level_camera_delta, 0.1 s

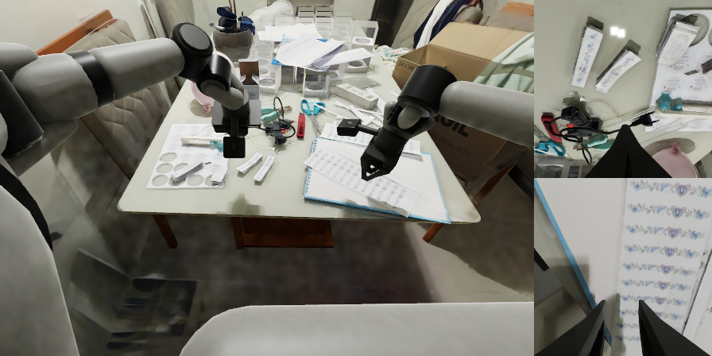R 237 444 445, -14 99 9, 54 0 84, 26. L -66 385 516, 0 94 33, -100 0 0, 0. Base. Camera 525, -1 72 70, 100 1 0

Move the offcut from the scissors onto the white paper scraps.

R500500500500500500499 L500500500 B510501500
